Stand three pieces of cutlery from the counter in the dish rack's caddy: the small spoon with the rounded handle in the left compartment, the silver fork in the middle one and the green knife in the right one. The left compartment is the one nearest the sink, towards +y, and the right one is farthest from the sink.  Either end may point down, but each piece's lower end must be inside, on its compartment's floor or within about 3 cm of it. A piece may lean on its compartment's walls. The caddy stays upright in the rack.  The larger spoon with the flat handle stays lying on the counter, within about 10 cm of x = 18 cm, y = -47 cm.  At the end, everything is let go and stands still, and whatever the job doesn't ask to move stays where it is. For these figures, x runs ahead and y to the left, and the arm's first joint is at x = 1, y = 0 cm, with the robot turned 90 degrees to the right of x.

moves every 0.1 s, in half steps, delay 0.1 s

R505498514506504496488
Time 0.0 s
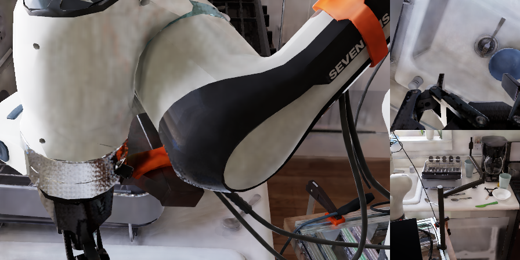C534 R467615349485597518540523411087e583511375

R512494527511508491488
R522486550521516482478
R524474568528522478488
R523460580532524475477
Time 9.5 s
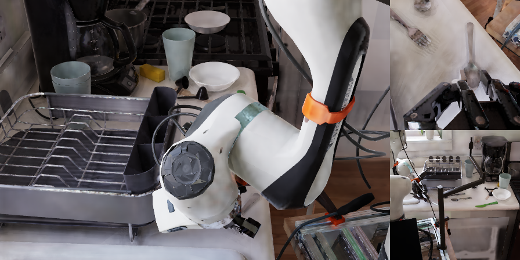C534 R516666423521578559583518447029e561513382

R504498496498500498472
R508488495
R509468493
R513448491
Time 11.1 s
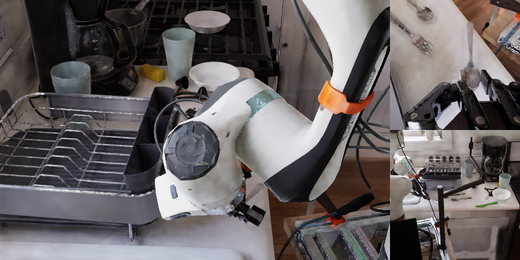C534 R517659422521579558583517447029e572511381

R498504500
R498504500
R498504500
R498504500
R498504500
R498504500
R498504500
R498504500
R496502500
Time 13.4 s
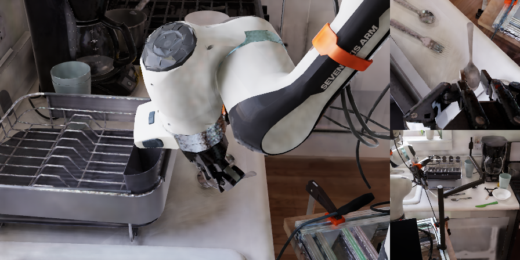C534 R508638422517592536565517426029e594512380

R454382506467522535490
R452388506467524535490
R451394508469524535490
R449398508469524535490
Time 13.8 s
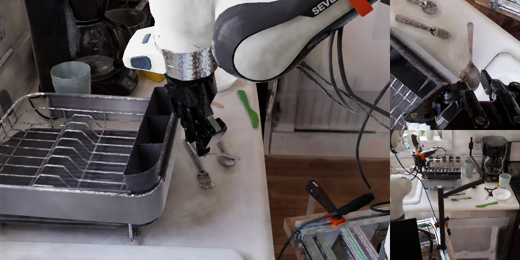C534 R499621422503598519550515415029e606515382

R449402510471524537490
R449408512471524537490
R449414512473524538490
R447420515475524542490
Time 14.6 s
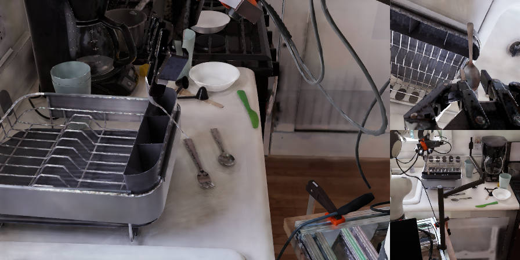C534 R482597425467594498521506402029e615518384

R458476508484528550490
R466492505484530550490
R482516500489524541490
R494532497491518533490
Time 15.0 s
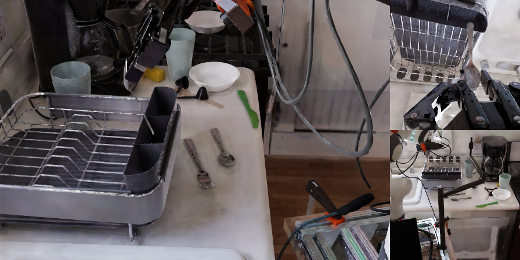C534 R475595426447585498506502400029e618520386

R504540496494510521490
R506542498497506514490
R506544499499502510490
R504548500499502508490
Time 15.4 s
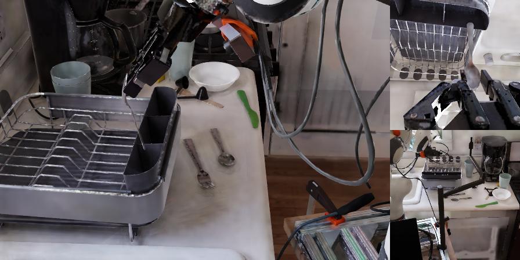C534 R475601425442581499502500400029e618520387

R504564502501500506490
R502578506502500506490
R503586508502498506490
R503584508504498504490
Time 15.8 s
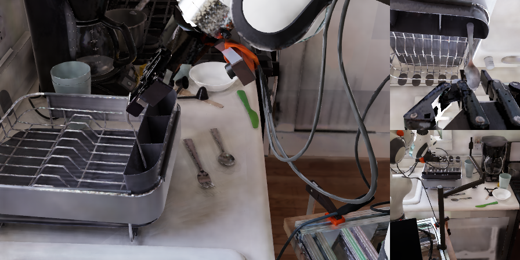C534 R476611424441580498500498400029e616520390

R503570508504498504490
R503556510504498504490
R503544510504496504490
R503536512506496505490
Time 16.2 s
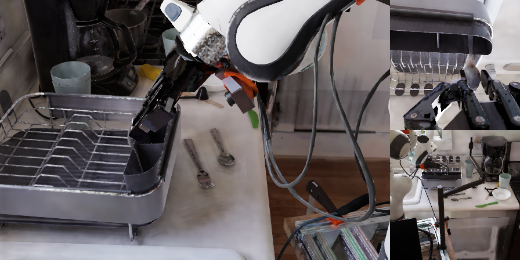C534 R476621424441581498500498400029e610518394

R503530510506496505490
R503520508504498506490
R503518508504498504490
R503518508504498504490
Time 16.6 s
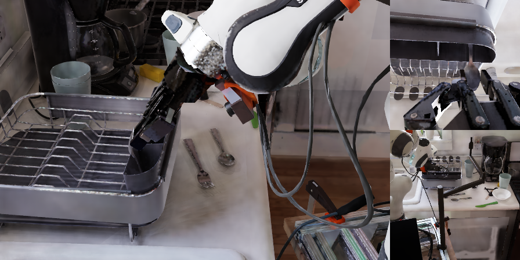C534 R476624424441581498500498400029e607517397

R503520510504498504490
R505522510506498505490
R505518508506496505490
R505514508506496503490
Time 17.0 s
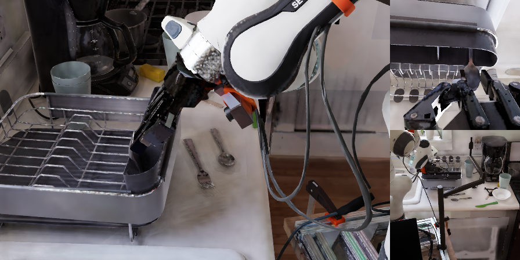C534 R476627425441580498500498400029e605517398

R505508508504496504490
R503504508504498504490
R503502508504498506490
R503500508504498506490
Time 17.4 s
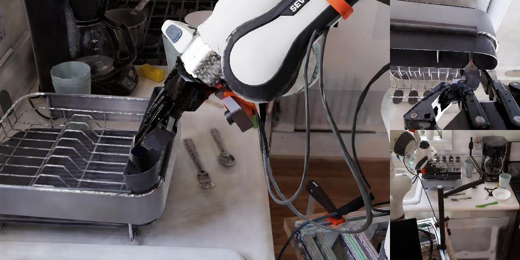C534 R476627425441580498501498400029e605517399

R504502506
R504502504
hold
hold
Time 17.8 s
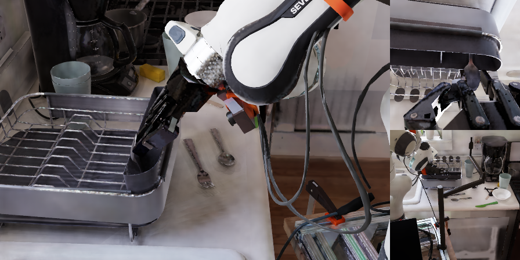C534 R476628426439580499502500400029e605517399

R498496496
R498496496
R500496498
hold
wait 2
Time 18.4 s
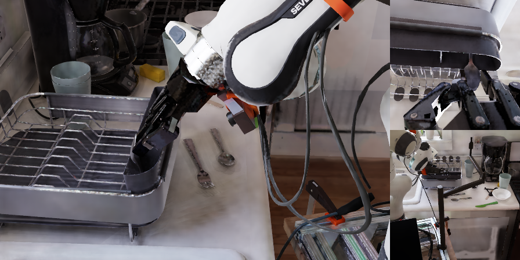C534 R476628426439579499502500400029e605517400

hold
hold
hold
hold
R502500500500500498525
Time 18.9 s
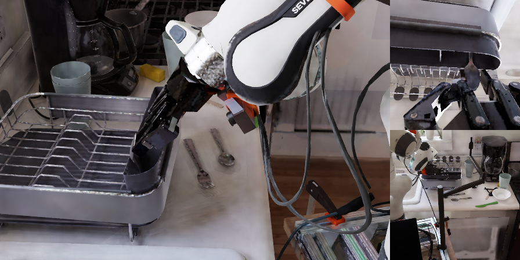C534 R476627425439579499502500400029e605518400

R502498502500500498525
R504496502500500498525
R506494501500500498518
R514478501500500498508
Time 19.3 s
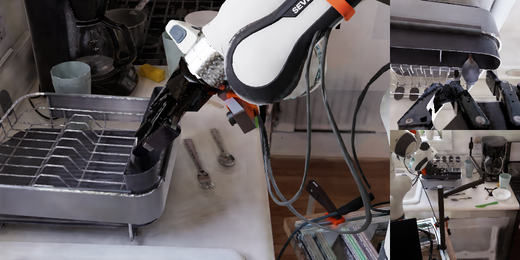C534 R476627426439579499502500400054e606518399

R522462498
R548468496507492487500
R572480494512484477500
R584502501517478468500
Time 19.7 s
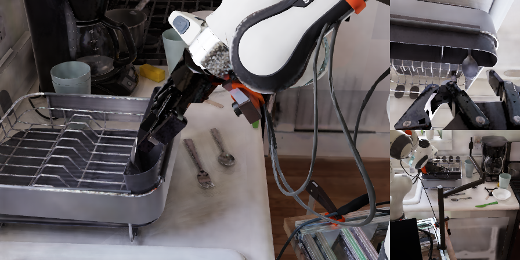C534 R481623425443582498506502400054e612518393

R587518511521474464500
R580532521523472462500
R573540530525468460500
R564544541525466460488
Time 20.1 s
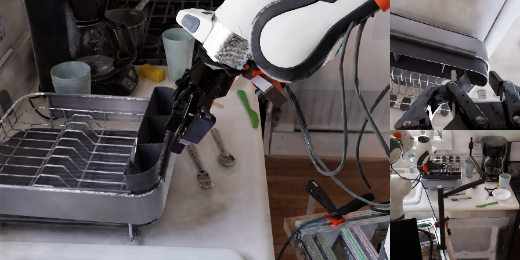C534 R493627427457590500520509403054e617519385

R556546549527466458488
R549548558529464457479
R543552563531464457489
R538554565531462459490
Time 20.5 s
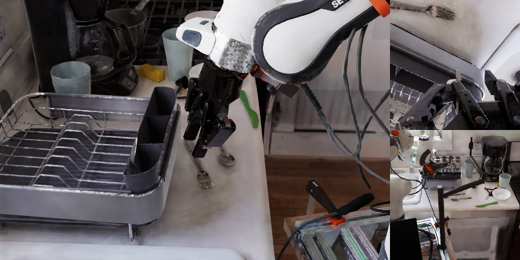C534 R501633431473596504539515409031e613517383

R536554567533462459500
R532554568533460461500
R528554568533460463500
R522552568533460465500
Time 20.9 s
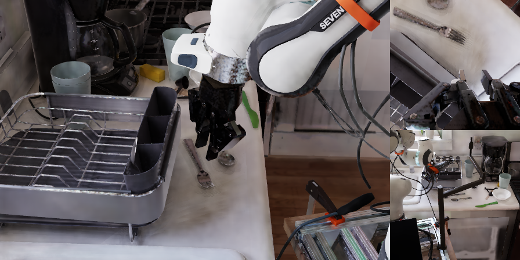C534 R506640438487598515559520421030e603514383

R516552567534458469500
R510552565534458471500
R505552564532456473500
R501550560532456477500
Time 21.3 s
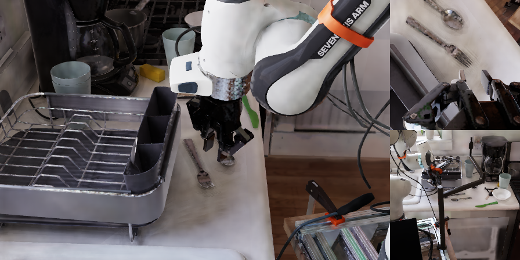C534 R510646446497596529577521439030e592512384

R497550556530458479500
R492548551529460484500
R488546545527460488500
R485544539525462490500
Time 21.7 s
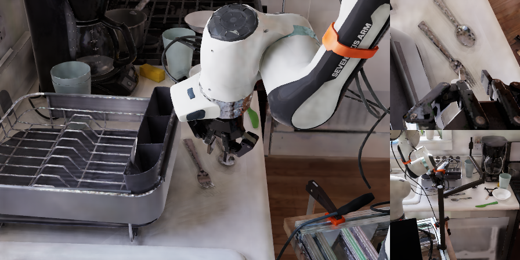C534 R512651453498590543590520462030e582511386

R483542536523462492500
R480540530522464494500
R478538528518464496500
R479530518512474499500
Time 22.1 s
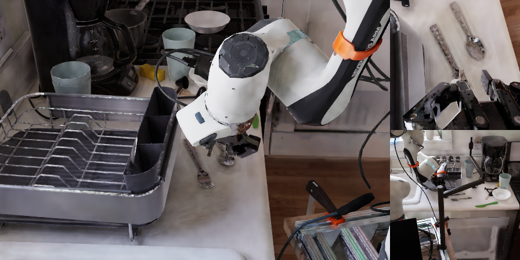C534 R511655458493584554597519484030e574512390

R479528516510474499500
R479526514510474499500
R479524510508476501500
R479524508508472501500
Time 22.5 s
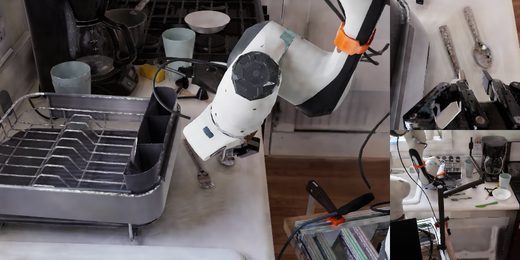C534 R510657461486580559598518498030e570513392

R477524508508466501500
R476522506508462501500
R474520504508462501500
R480518502504474502500
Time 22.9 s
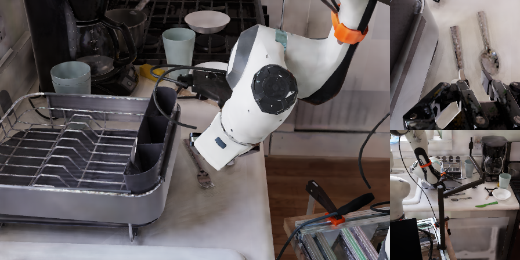C534 R508658462475576561597517518030e567513393

R484516499500486502500
R488514499498494502500
R490512501
R492512501
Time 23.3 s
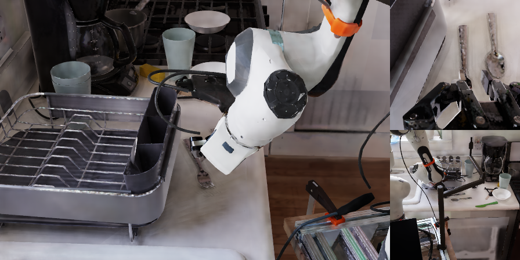C534 R507659462471575560595517524030e565514394

R492512501
R494512501
R496510500
R500506500
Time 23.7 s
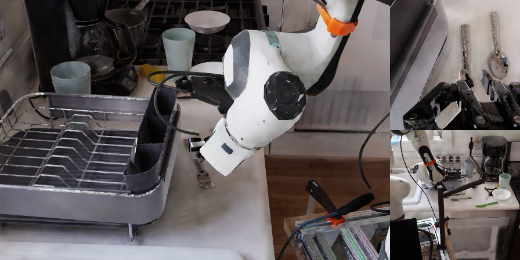C534 R506660462470575559595518525030e564514394

hold
hold
hold
R500496498
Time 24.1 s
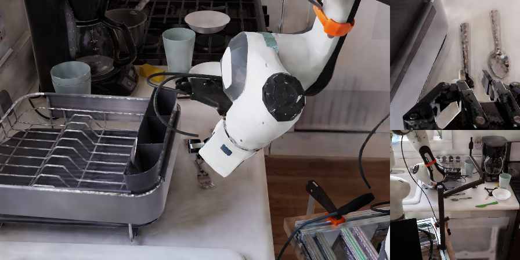C534 R506661462471575559595518524030e563515395

R500496498
R500496498
R500496498
R500496498
R500496500
R488506521
R475516542
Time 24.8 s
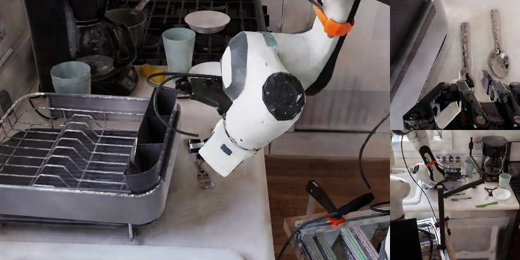C534 R506661462470575559595518525030e562515395

R475536538
R478556526
R485562509
R488556503
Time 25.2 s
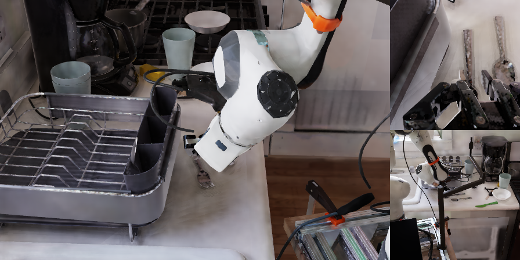C534 R503664466470575559595519525030e557517397

R490538505
R493524509
R495514510
R497508508
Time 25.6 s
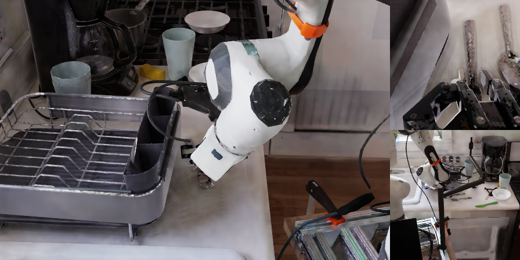C534 R503667466471576557595518524031e553519399

R497508508504500500470
R499510506504500500470
R499510506504500500472
R498510504502500500483
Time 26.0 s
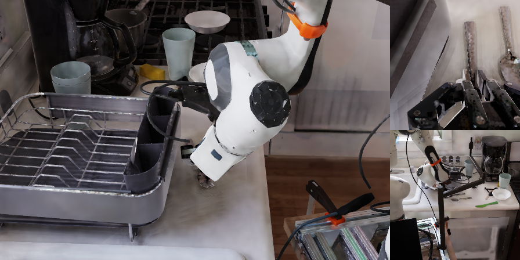C534 R502668467471576559595518525008e552519399

R498506500500500500492
R500506498500500500493
R506498498500500500493
R512490497
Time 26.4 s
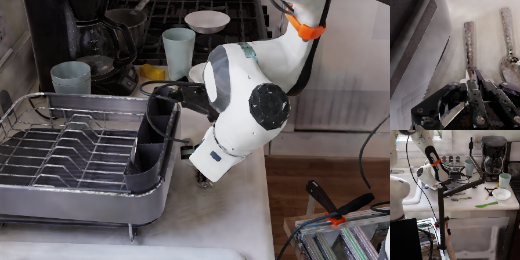C534 R502668467470575559595518525008e552519399

R522472498
R532454497
R532454497
R528456496
R519462492
R515470491
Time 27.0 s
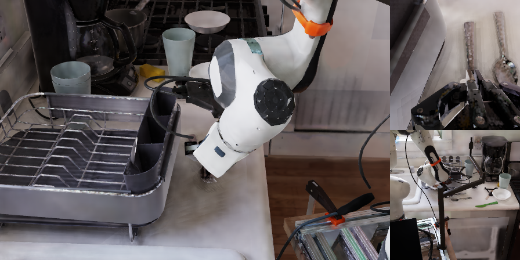C534 R504665468471575560595519523008e555518399

R513474491
R513476491
R511478493
R508482495
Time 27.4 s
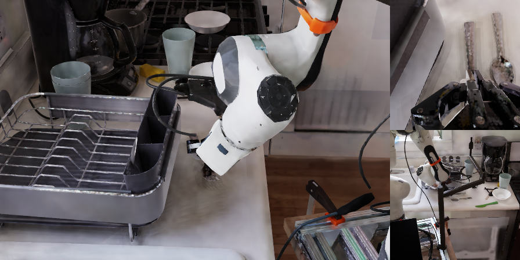C534 R506664467470575559595518525008e557517398

R504488498
R500496498
hold
R498506500
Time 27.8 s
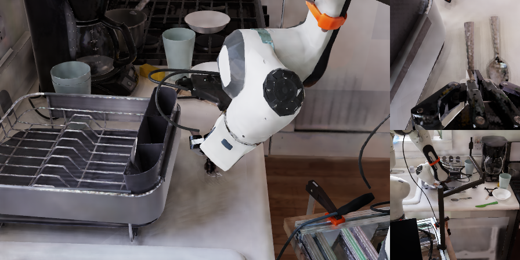C534 R506661467470575559595519525008e560516397

R498506502
R498506502
R498506502
R498506502
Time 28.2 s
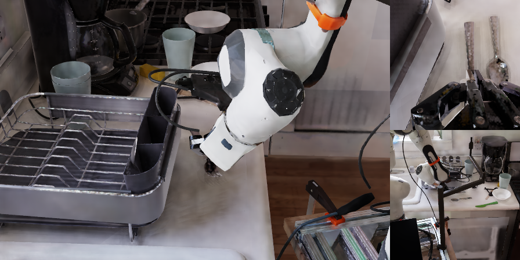C534 R506661467470575559595519525008e560516397

R498506502
R498506502
R496504502
R496502502
R494500502
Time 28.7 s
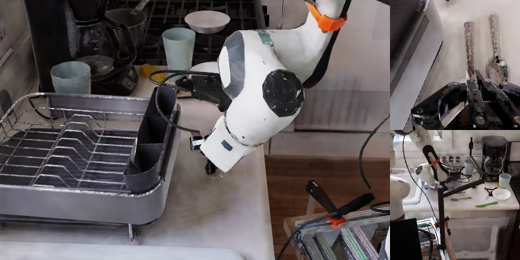C534 R507662467471575559595518525008e560516397

R494500502
R496500502
hold
hold
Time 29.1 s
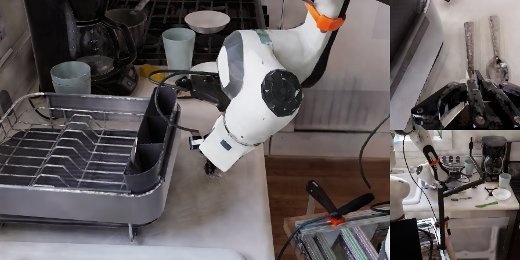C534 R506662467471575559595518525008e559516397

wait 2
R504486498496506498493
R512470497494512499493
R514456495490518499493
R514442495488520499493
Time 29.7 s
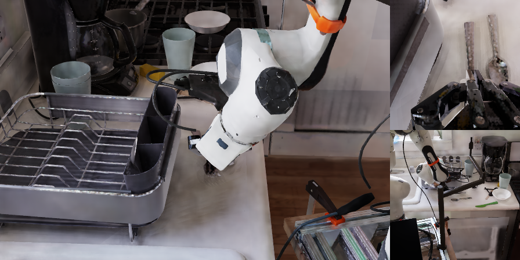C534 R507661467475577559597517519008e561515396

R511436493488520501493
R511438489488518501493
R515444485488518501493
R517450483488518501493
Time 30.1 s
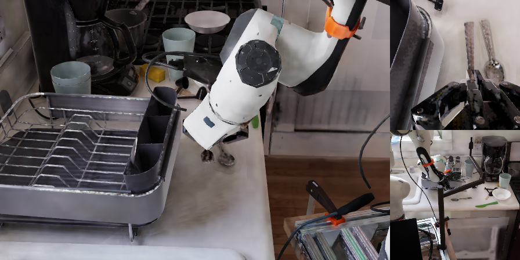C534 R505654468482580557598517507008e567514394

R518452480486518501493
R521454484486520501493
R521452484486522501493
R521452484488522499493
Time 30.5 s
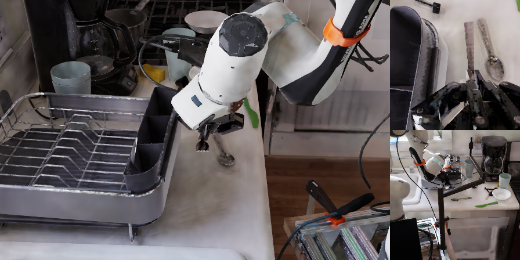C534 R504648467486585551598518496008e574512391

R518450480486524499493
R514448477486526499493
R508442471482528500493
R501438470478532500493
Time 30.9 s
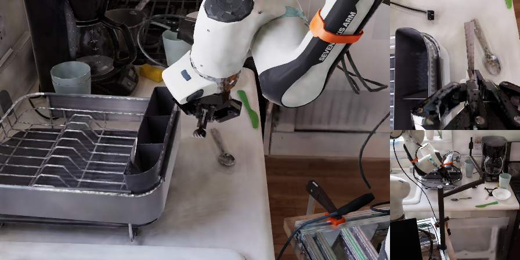C534 R503641466492588546596519481008e581511387

R497432468474536502493
R490426471472538502493
R486424473470540505493
R484424475468540507493
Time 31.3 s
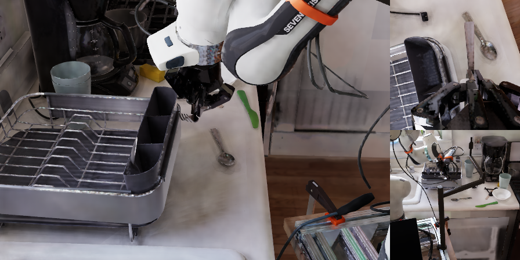C534 R500631462497594534590517459008e587511384

R482426477467540509493
R482428479467540511493
R480430480465540511493
R478432478465538513493
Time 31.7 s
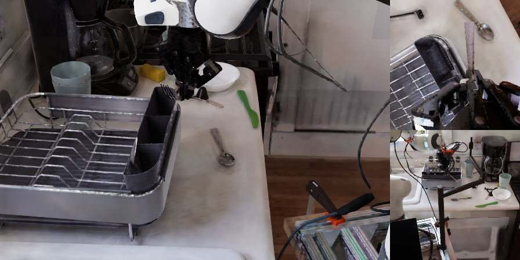C534 R495620460496598519578515439008e589511384

R476434476465538515493
R476436476465538517493
R476438476465540519493
R476438474466540521493
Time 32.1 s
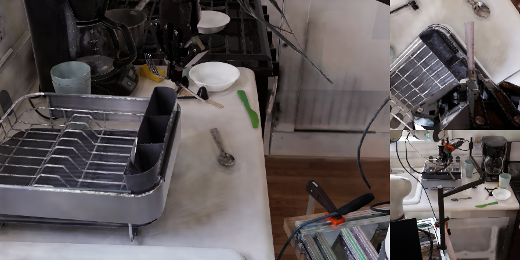C534 R489610457488599504564511424008e590512385

R474440472466540523493
R473442470466540523493
R475448470466538527493
R475452470466536529493
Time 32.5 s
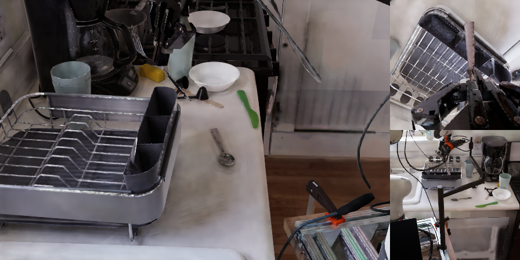C534 R483602455473596493548507412008e592512386

R477460470468534531493
R478464474471534535493
R482480473473536536493
R488494473473536538493
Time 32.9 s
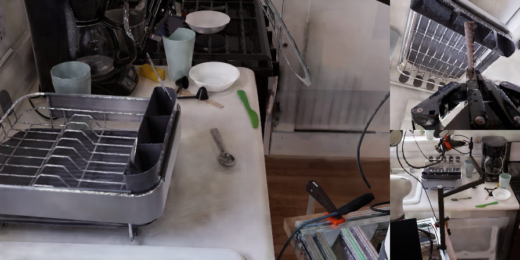C534 R478595453456589486532501405008e597513386

R498516474478530530493
R506532475484524523493
R508544477489514513493
R508548477493508507493
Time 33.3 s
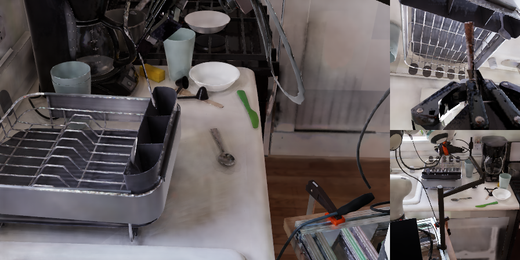C534 R477598452443581487519497402008e601514387

R506552481496502504493
R505554486
R507570487
R507586491
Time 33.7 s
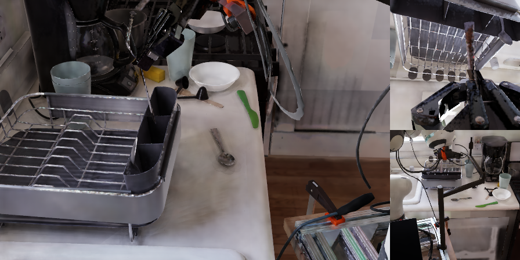C534 R477605451441580486518496402008e601514389

R507594493
R505590494
R503576494
R504564496
